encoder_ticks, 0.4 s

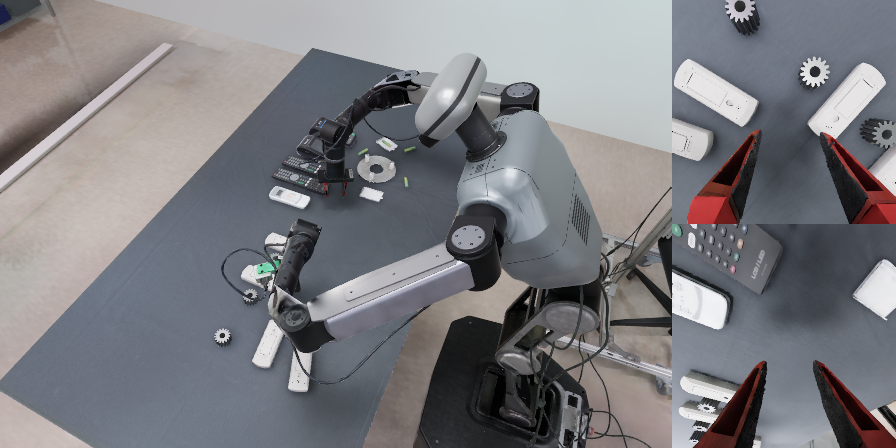R joints 26 155 -82 -12 -82 135, 443 -114 83, -4 7 -100, -87 -48 0, 44. L joints -21 139 -63 41 93 -115, 437 264 72, 28 22 -94, 60 -80 0, 65. Camera 25 835 1167, 26 -59 -76, -91 -40 0
2345,3810,1110,1911,1117,3588,44,1812,3633,1330,2512,3109,739,65

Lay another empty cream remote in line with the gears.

2345,3810,1110,1911,1117,3588,45,1767,3587,1240,2321,3093,418,66
